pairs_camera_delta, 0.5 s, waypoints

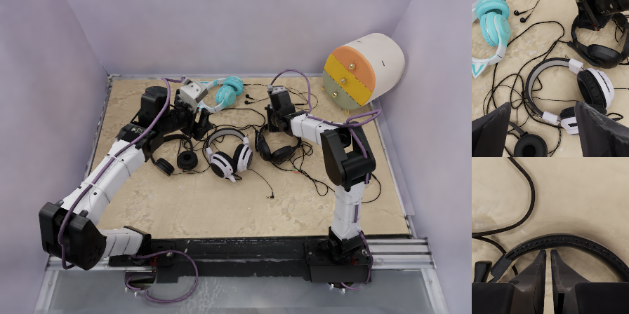R 144 -123 1108, -11 -23 97, 99 -14 8, 5. L -99 -114 857, 63 -36 69, 72 61 -33, 64. Camera 954, 0 -48 -88

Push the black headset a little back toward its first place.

R: position x=+2 y=-33 z=+21 rotation rx=-1.0 ry=+0.4 rz=-0.3 grip=-1 | L: position x=+0 y=+0 z=+0 rotation rx=-0.1 ry=+0.0 rz=+0.0 grip=-1
